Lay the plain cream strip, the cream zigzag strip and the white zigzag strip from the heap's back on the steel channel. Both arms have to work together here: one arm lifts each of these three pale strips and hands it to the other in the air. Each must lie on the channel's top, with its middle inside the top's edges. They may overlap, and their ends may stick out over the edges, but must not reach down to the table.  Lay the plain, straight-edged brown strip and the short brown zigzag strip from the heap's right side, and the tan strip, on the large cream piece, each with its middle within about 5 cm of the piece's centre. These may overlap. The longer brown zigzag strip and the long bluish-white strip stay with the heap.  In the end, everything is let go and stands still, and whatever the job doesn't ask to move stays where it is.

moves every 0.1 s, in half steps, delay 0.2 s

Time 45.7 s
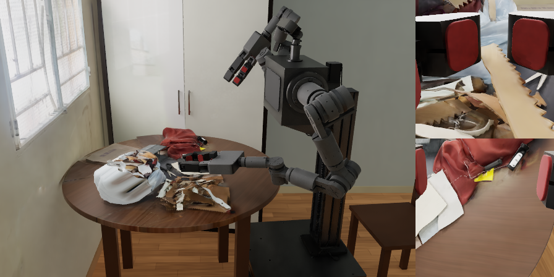C520 R530625822442581494543537582106e601586874 L465692689409515537539507592003e618680604

L499498526500506500500
L501498528
L502502522500504500500
L502500520
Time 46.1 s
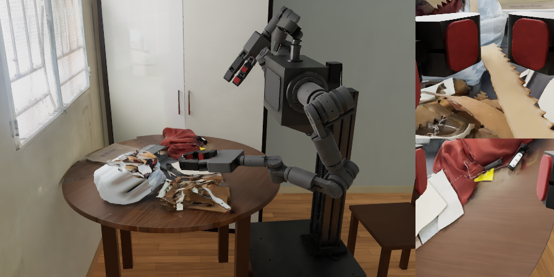C520 R530625822442581494543537582106e601586874 L465691695410515541542507591003e617680605

L501500524500504500500e497500512
L501502526500506498500
L501502528
L501502528500504500500
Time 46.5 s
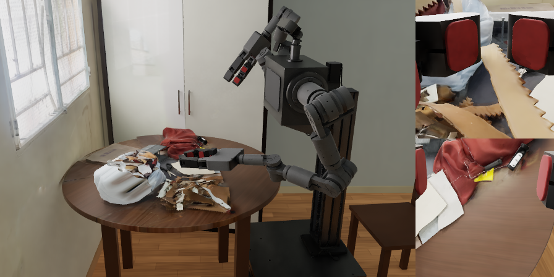C520 R530625822442581494543537582106e601586874 L465691700411515543545507589003e615681607

L501500528500506500500
L501500526
L502502520500504500500
L502502520
